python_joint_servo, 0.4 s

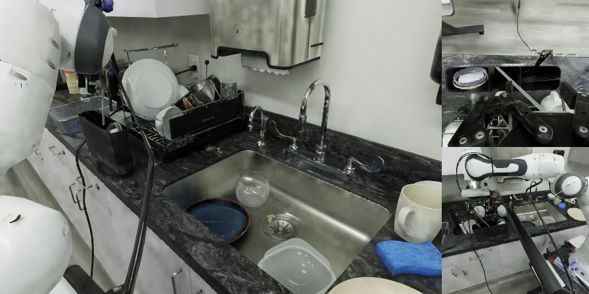R joints 29 41 34 -57 -10 90 62, 441 566 257, -19 7 -98, 11 99 5, 71. Camera 10 -375 498, 67 59 -45, 64 -76 -4
arm.servo_j([0.506, 0.718, 0.588, -0.997, -0.180, 1.576, 1.074])
arm.gripper.move(0.071)

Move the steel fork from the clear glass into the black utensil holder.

arm.servo_j([0.472, 0.650, 0.603, -0.967, -0.149, 1.476, 1.049])
arm.gripper.move(0.087)
